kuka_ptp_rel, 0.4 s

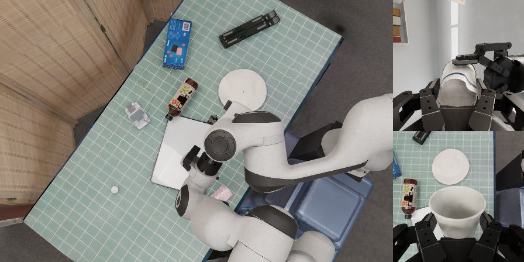R joints 6 -8 32 -115 -12 96 84, 400 2 362, 1 -34 -94, -100 -2 0, 65. L joints 2 23 2 -144 -100 51 27, 402 20 341, 2 -77 64, -1 64 77, 55. Camera 388 215 1371, 10 -14 -99, -84 -55 0

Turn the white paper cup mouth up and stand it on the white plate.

R: PTP_REL {A1 -0.43, A2 -2.19, A3 -1.47, A4 -0.39, A5 0.54, A6 -1.00, A7 -2.50}
R: GRIP(65.0)
L: PTP_REL {A1 0.00, A2 -0.03, A3 0.01, A4 0.00, A5 0.09, A6 0.00, A7 0.00}
L: GRIP(54.7)
